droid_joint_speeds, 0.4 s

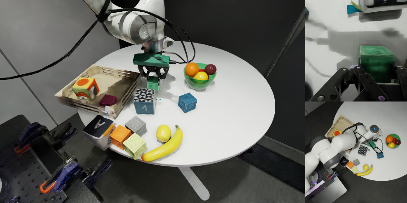R joints -3 45 -2 -98 2 142 -31, 666 -48 47, -1 1 -100, -45 89 2, 48. Camera 207 -415 478, 56 46 -69, 61 -79 -3

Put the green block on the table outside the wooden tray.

[0.00, 0.00, 0.00, 0.00, 0.00, 0.00, 0.00, 0.91]
